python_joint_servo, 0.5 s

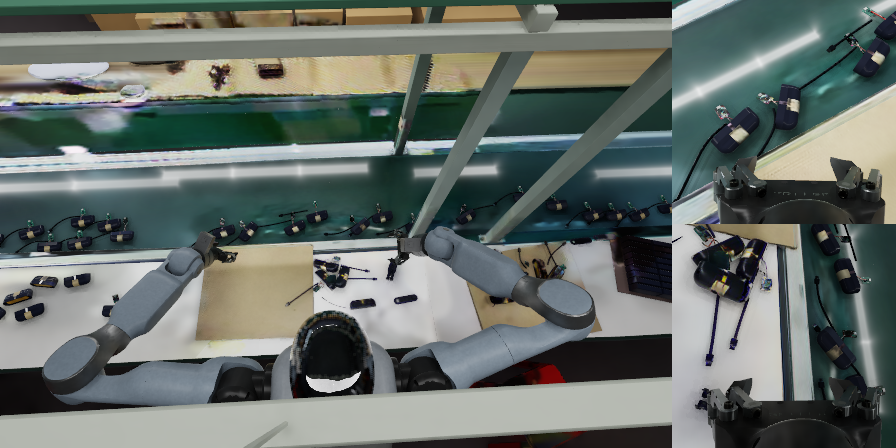R joints -111 -24 59 111 39 -12 -29, 464 -232 127, 33 38 -87, 94 -3 35, 82. L joints 104 10 -53 -107 -80 35 1, 497 382 108, 51 -14 -85, -47 -87 -14, 81. Camera -12 0 1296, 45 -3 -89, -5 -100 1
right.servo_j([-1.934, -0.424, 1.026, 1.944, 0.683, -0.212, -0.501])
right.gripper.move(0.082)
left.servo_j([1.815, 0.171, -0.931, -1.871, -1.401, 0.615, 0.026])
left.gripper.move(0.081)

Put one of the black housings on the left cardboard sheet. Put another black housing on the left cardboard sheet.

right.servo_j([-2.179, -0.994, 1.109, 1.417, 0.613, 0.104, -0.658])
right.gripper.move(0.070)
left.servo_j([2.074, 0.777, -0.986, -1.549, -1.738, 0.632, 0.045])
left.gripper.move(0.069)
